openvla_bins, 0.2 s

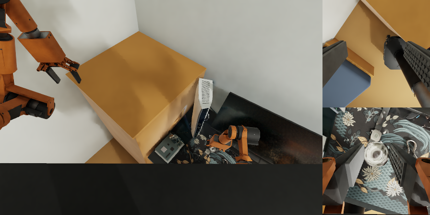R 299 233 882, 9 42 90, 93 28 -22, 34. L -355 -100 592, 2 55 84, 100 0 -2, 73. Base. Camera 1039, -1 -54 -84

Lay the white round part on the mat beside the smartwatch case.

134 145 137 134 132 134 83 128 128 128 128 128 128 255 128 128 128
